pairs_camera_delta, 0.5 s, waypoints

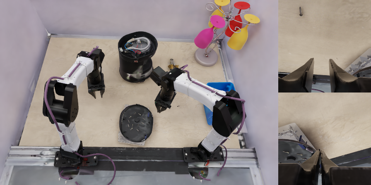R 104 86 938, -4 47 88, 87 44 -20, 4. L -210 13 969, -5 49 87, 98 -13 13, 25. Camera 956, 5 -46 -88

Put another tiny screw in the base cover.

R: position x=-84 y=+74 z=-23 rotation rx=+0.7 ry=-5.7 rz=-9.6 grip=-4 | L: position x=-48 y=-10 z=+76 rotation rx=+0.5 ry=+4.4 rz=+7.5 grip=+1
